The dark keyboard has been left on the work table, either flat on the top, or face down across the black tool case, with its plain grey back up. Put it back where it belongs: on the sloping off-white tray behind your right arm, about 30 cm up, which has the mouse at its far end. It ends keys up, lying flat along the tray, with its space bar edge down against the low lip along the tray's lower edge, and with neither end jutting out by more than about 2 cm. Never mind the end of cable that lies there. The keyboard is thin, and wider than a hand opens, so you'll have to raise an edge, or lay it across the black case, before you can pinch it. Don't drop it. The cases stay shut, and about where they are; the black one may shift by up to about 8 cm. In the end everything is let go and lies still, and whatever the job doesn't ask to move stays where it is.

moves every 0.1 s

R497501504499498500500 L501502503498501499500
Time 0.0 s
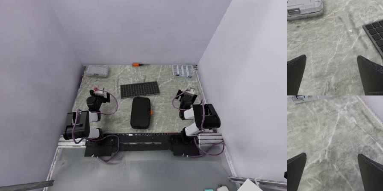C559 R588724384536520591593498464089 L420717382511516598599511487089

R495503508497497501500 L502503506496501498500
R488506518494492502500 L505507513492503496500
R482507529491489503500 L508508521488505494500
R475506540490485505493 L512506529485507491493
R470508543487482506493 L515508530482509488493
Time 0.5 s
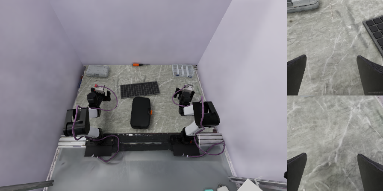C559 R583727391526529592597498474086 L421720387514527595599506484085

R476509530489486505495 L514508520485508490494
R474511526487485506500 L516512516482508488500
R473512525485484507500 L519513513480508487500
R469510529484481509494 L520509517477508485493
R467507530483480511494 L521506517477508484493
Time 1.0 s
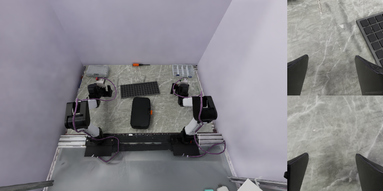C559 R573730402505545589600502493080 L424725395524545586597490478079

R466507523482480512492 L522505511475508483491
R465508518481480513500 L524506506474508482495
R465505512481481514494 L525505501473507482493
R466503508480481515500 L525502499473507482495
R467499505480482515494 L525501498472507482493
